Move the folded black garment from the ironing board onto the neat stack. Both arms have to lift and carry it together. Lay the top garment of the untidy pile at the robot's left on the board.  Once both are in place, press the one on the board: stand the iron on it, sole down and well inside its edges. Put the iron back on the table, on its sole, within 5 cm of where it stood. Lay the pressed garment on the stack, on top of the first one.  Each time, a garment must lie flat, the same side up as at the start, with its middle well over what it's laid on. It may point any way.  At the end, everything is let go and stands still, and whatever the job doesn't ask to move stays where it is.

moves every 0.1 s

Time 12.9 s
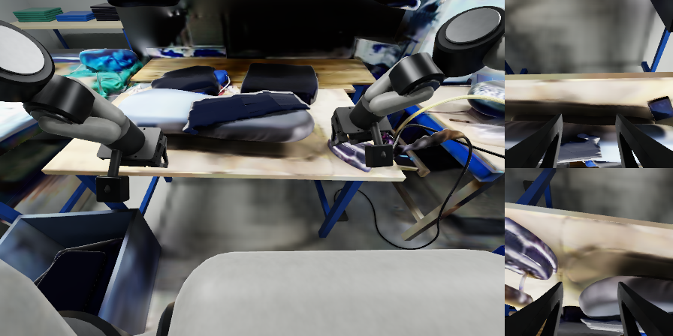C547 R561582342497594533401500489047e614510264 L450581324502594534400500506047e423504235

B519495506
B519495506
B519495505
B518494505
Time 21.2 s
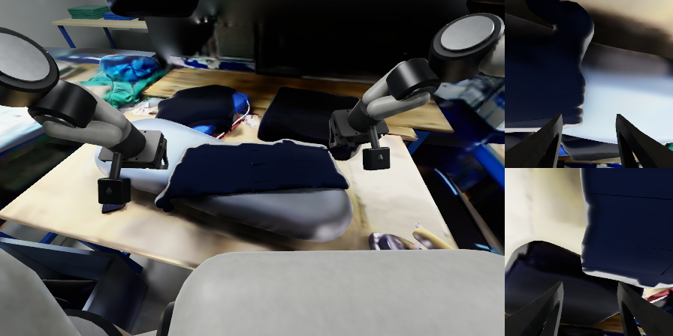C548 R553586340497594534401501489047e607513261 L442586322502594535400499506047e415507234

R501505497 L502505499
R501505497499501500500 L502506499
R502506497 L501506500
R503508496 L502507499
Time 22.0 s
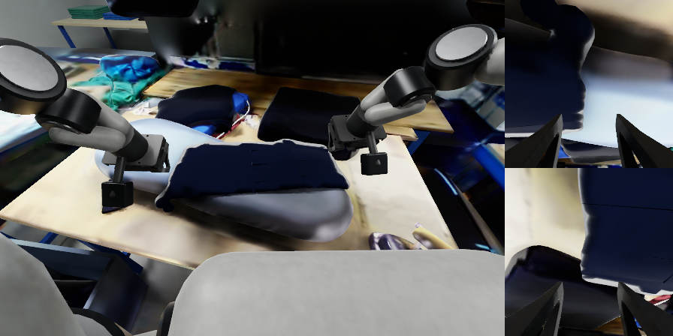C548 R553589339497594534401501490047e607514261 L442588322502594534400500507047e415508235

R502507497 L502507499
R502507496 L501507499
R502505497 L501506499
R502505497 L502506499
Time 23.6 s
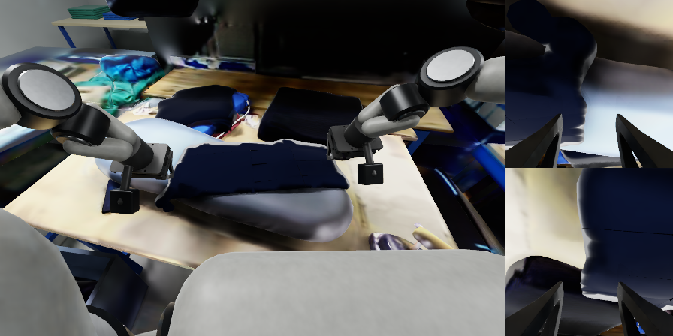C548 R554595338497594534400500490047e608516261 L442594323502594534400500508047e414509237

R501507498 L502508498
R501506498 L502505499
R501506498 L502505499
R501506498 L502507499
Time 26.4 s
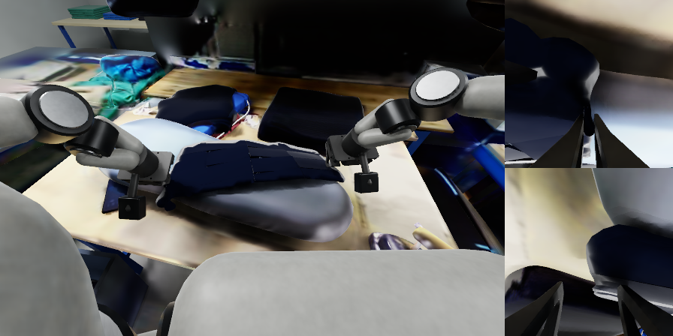C548 R555601338497594534400500491047e608518262 L443600323503594535400501508009e414511239

hold
hold
hold
hold
hold
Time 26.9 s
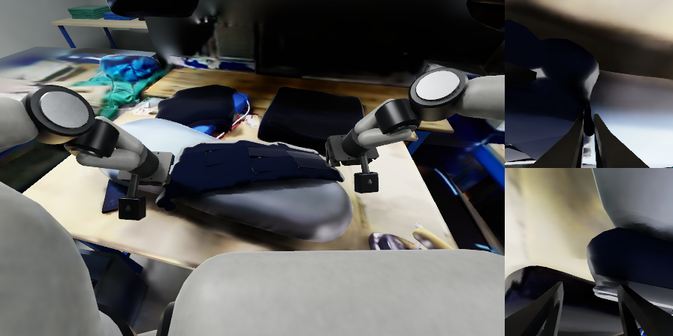C548 R555602338497594534400500491047e608518262 L443600323503594535400500508009e414511239

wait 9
R498501500500500500490
R497502500500500500490
R498501500500500500460
R499501500500500500465
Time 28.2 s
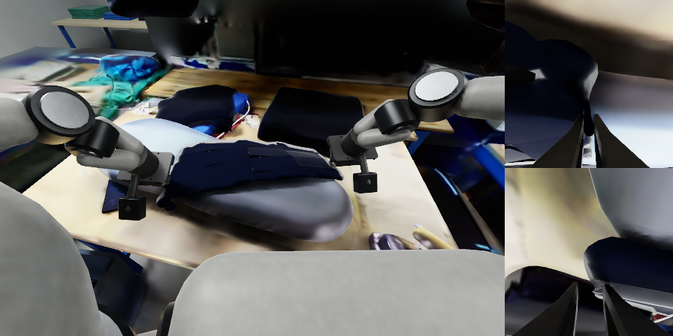C548 R554602338497594534400500491015e608518262 L443600323503594535400500508009e414511239

R499501500500500499479
R500501500500500499492
R500501499500500500492
R500501500500500500492
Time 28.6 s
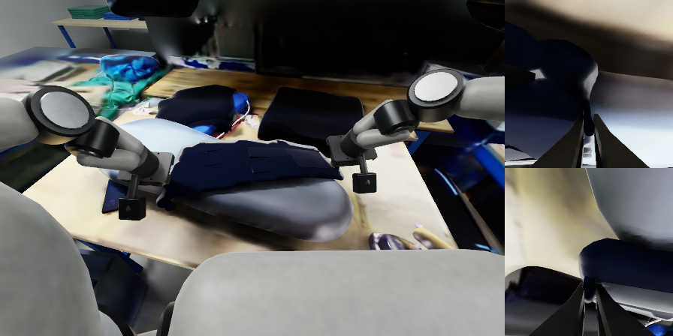C548 R554602338497594534400500491009e608518262 L443600323503594535400500508009e414510239

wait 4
R500497500 L500498500
R500494500 L500496500
R501486500499501499492 L500489500500501500493
R500479499 L500483500
R497467502 L503473502
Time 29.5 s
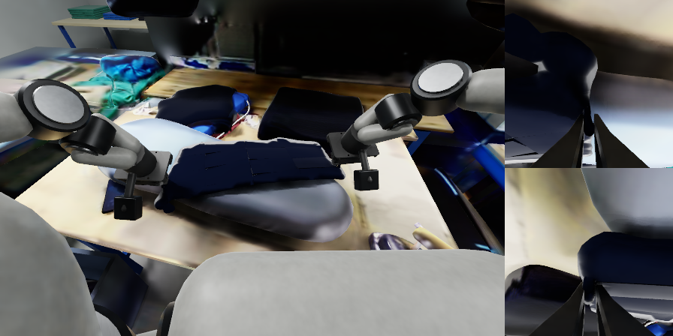C548 R553598337497595533400500492009e608517262 L442597322502594533400500508009e414510238

R494463501 L506464505501501499493
R488460499 L514458507
R484459498 L518456507
R480457497 L521455508
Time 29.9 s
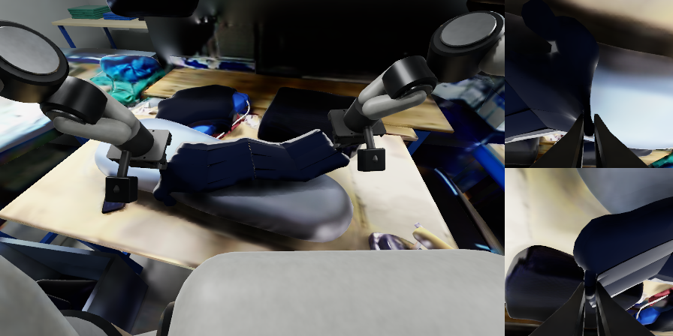C548 R550585337498594533400500494009e606512260 L446585322503595532400501508009e415507236

R477457496 L522453508
R482456497 L518453507
R486455498 L513453506
R493465500 L508462506
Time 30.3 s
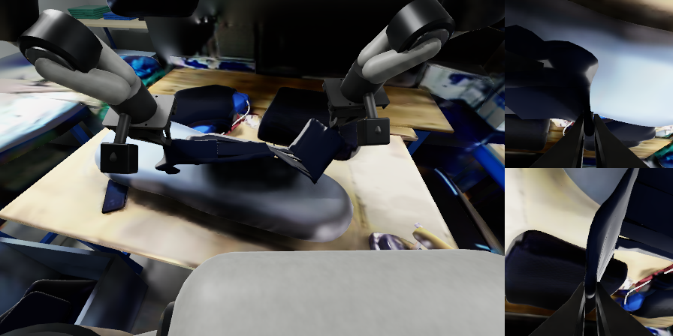C548 R542567336497594533400500493008e603507260 L454567323504595532400501509009e416505236

R495476499 L505472505
R498488499 L502485503
R499494499 L502490504
R499496499 L501493503
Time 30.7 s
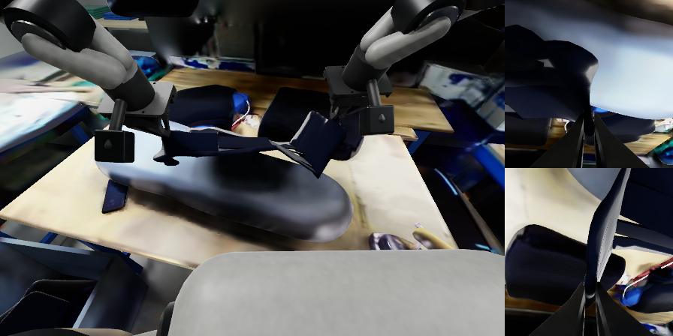C548 R542563336497594533400500493008e602505260 L454564323504595532400500510009e417504237

R499497499 L501493503
R499497499 L501493503
R499497499 L501493503
R499497499 L500495503
R499498500 L500497502
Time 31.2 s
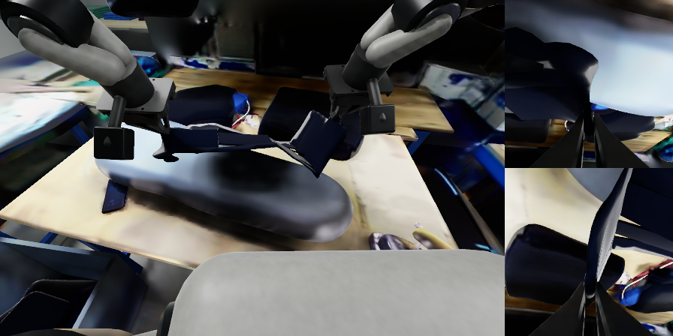C548 R541562336497594533400500492008e602505260 L454562324504594533400500509009e417504236

hold
hold
hold
hold
R503500505 L502500506
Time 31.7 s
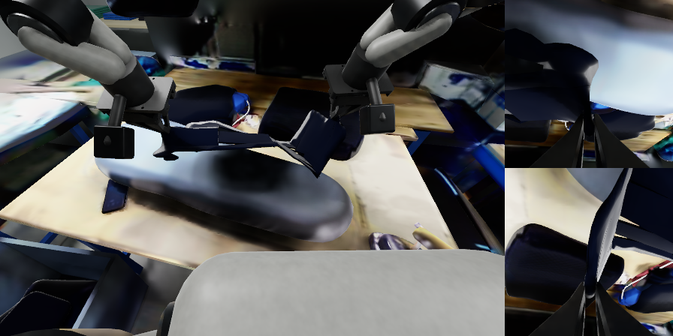C548 R541562336497594533400500492008e602505260 L455562325504594534400500510009e417504238

R505500510501501500492 L504500512
R509501522501502500492 L509501526501501500493
R512503531501502500492 L513504538501502500493
R515505538501503501492 L517505546501503500493
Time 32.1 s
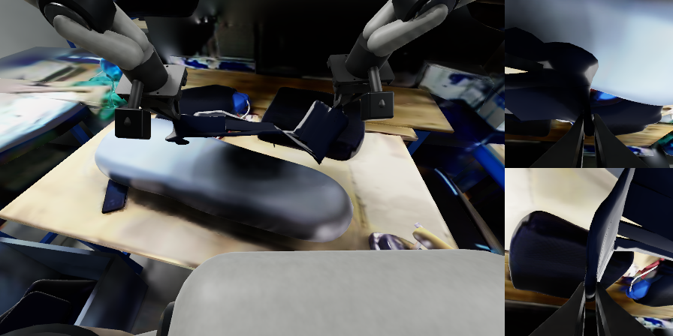C548 R546561346500593536400501495008e601507265 L458561336505593536401501511009e418504249

R514506539501503501492 L517506549501503500493
R513505540 L518506550501503500493
R512506540501501501492 L518507549501504500493
R513506540501502501492 L518507548501504500493
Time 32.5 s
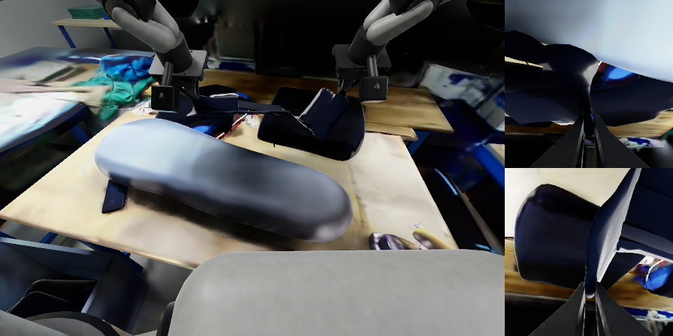C548 R554561363501592538400502499008e598511275 L464561357506592539401500515009e422509268

R513507539501502501492 L519507548500504500493
R511506537501502502492 L520507545500504500493
R509507534500502502492 L521507541500504499493
R505507524 L516507528500503499493
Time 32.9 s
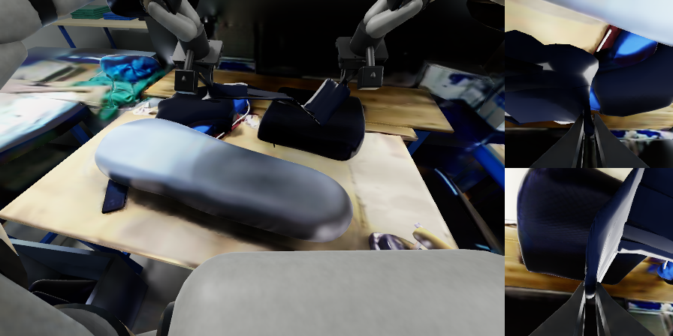C548 R560561378503592540400501504008e593516284 L470561376507591540402499519009e431515285

R501506516 L511507518
R498504507 L505505507
R496503502 L502503503
R499504500 L501503500
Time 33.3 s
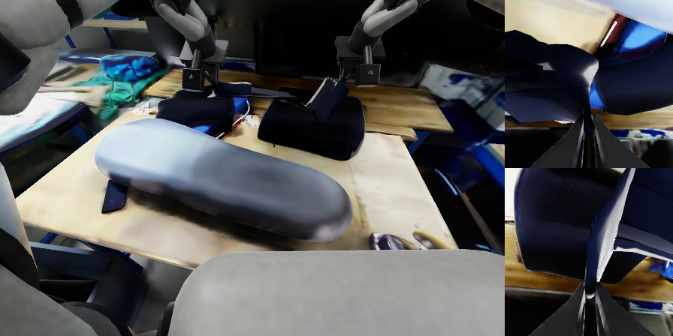C548 R560562381502592540400501503008e591517287 L472562379507591540402499520009e435517289

R499504500 L500503500
R499504500 L500503500
R499504500 L500503500
R499503499 L499502500
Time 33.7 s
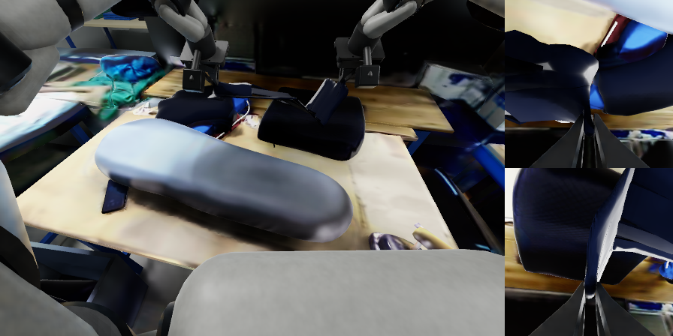C548 R560562381502592540400501503008e591518287 L472563379508591540402500520009e435517289

R500501499
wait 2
R500493500e501493499 L500493500e500493500
R500486500e501486499 L500486500e500486500
R500481500e503481499 L501479500e499480500
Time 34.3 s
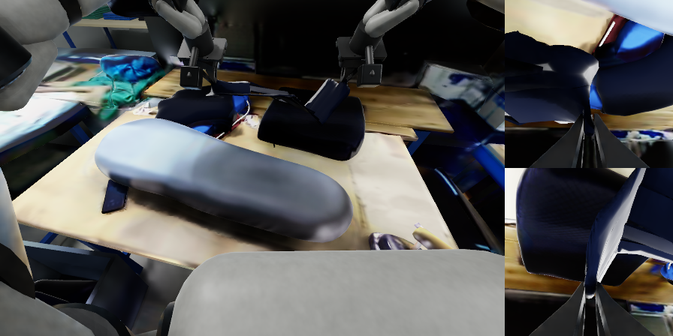C548 R561562381502592538400501504008e590517287 L471561379507592539402500519009e435516289

R496476501e505477499 L503478500e496478500
R498477500e506475499 L502478499e495476501
R498475500e506474499 L502478499e495475501
R500477501e505475499 L499476500e496475500
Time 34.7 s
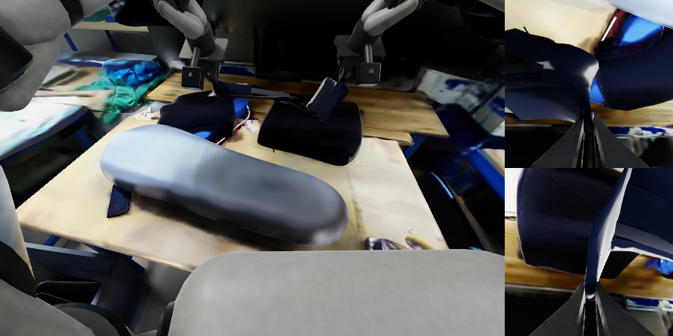C547 R564559385501592539400500502008e595514292 L477559383508592539402500520009e440513293

R501478501e505476499 L499477500e496476500
R499477500e506475499 L500477500e496475501
R499476500e505475499 L499477500e497475501
R500478501e506476499 L500477500e496476500
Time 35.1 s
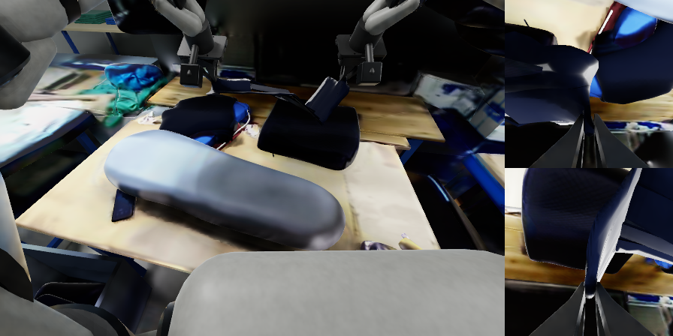C547 R563557380502592539400501503008e593512287 L474556378507591540402500519009e438511288

R500476500e506474499 L501478499e495475501
R500475500e505474499 L500478500e496475501
R499484500e506482499 L500485500e495483501
R498491500e506488499 L502492499e495489501
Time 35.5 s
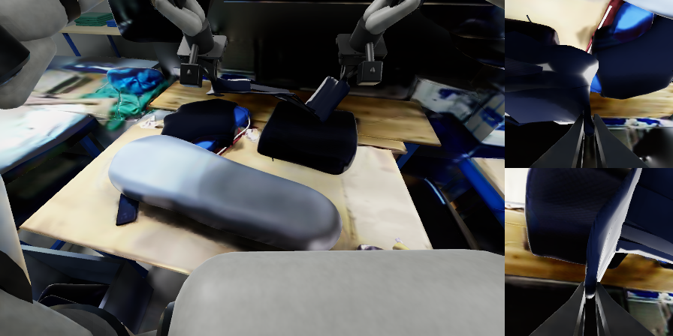C547 R563555385502592539400501502008e593511292 L474554382507591540402500518009e439510291

R500496500e506493499 L501497499e495494501
R500498500e506495499 Le495496501
Re506496499 Le495496501
Re506496499 Le495496501
Re506496499 Le495496501
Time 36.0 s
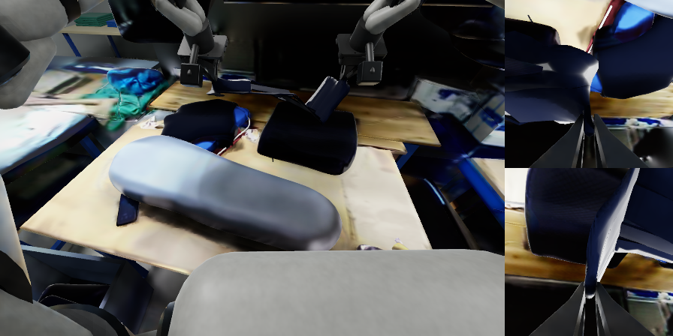C547 R563555385501592539400500502008e593511292 L474554382507591540402500518009e439510291

Re506496499 Le495496501
Re506496499 Le495496501
Re506496499 Le495496501
B505501495
B509504489
B513506484
B515508482
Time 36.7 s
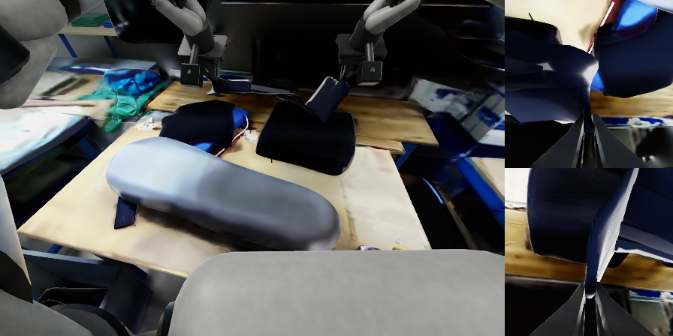C547 R563555385501592539400500503008e593511292 L475554383508591540402500519009e439510292

B516509481
B516510481
B516510481
B516510481
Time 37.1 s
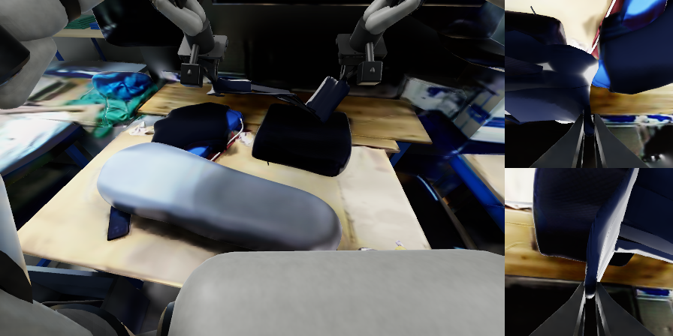C546 R564554388501592539400500502008e594510295 L475553385507591540402500518009e440508294

B516510481
B515509481
B515509481
B515509481
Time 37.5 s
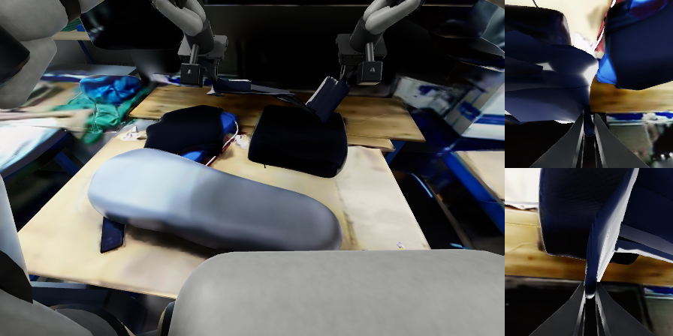C546 R559557390502592539400500503008e589513296 L471556387508591540402500519009e434511297

B516510481
B516510481
B516510481
B516510481
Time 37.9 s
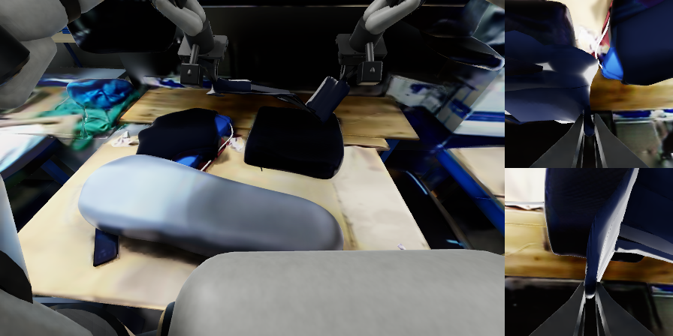C547 R560557381501592539400500502008e590512288 L472556379507591540402500519009e436511288

B516510481
B516510481
B515510481
B515510481
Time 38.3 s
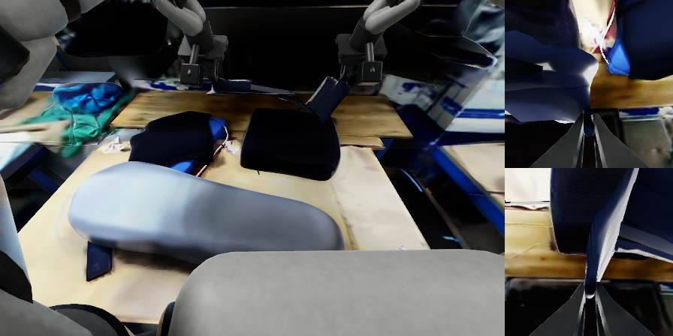C547 R562554384502592539400500504008e591509291 L474553382508591540402500520009e437508292

B515510481
B516509481
B516509481
B516509481
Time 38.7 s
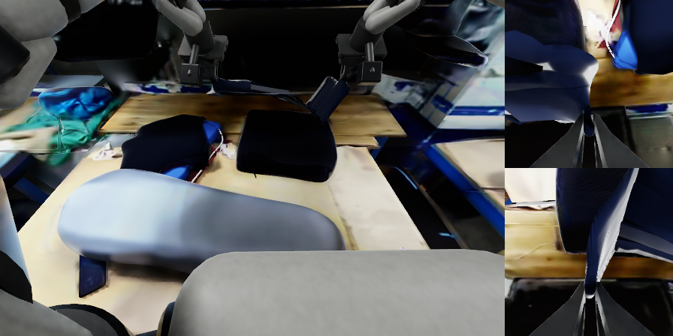C547 R564555386502592539400500503008e594511293 L476554384508591540402500519009e440510294

B515510481
B515510481
B515510481
B516510481
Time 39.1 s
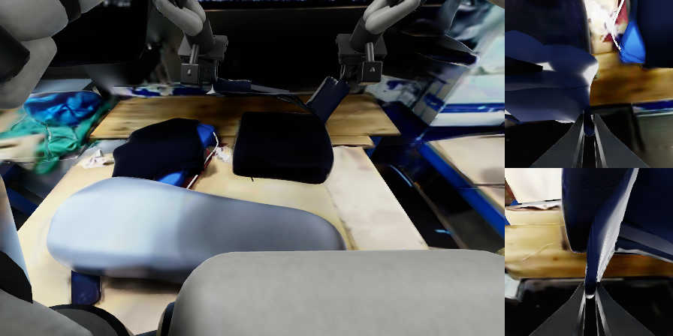C547 R563557386502592539400500504008e592512292 L474556384508591540402500520009e438511294

B516510481
B516510481
B516510481
B515510481
